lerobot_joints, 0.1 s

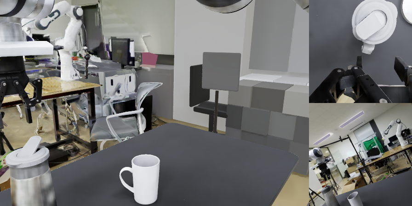R joints 24 51 -1 -52 5 98 27, 682 313 292, -12 1 -99, 10 99 0, 52. Camera 64 501 483, 66 -71 -25, -73 -68 0
{"j1.pos": 23.9, "j2.pos": 51.3, "j3.pos": -1.2, "j4.pos": -52.3, "j5.pos": 5.2, "j6.pos": 97.5, "j7.pos": 27.4, "grip.pos": 62}

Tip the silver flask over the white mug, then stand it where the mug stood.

{"j1.pos": 23.1, "j2.pos": 52.6, "j3.pos": -0.9, "j4.pos": -52.2, "j5.pos": 6.3, "j6.pos": 97.4, "j7.pos": 28.7, "grip.pos": 62}
